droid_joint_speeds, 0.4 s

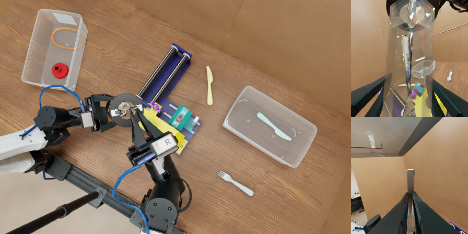R joints 15 61 58 28 -38 28, 302 -68 501, 55 77 31, 84 -51 -20, 10. L joints -25 72 25 62 28 12, 307 21 293, 59 -79 18, -74 -61 -27, 65. Camera 271 -180 959, 14 8 -99, 49 -87 0

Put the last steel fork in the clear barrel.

[0.05, 0.00, -0.10, 0.09, 0.05, -0.03, 1.00, 0.00, 0.00, 0.00, 0.00, 0.00, 0.00, 0.74]
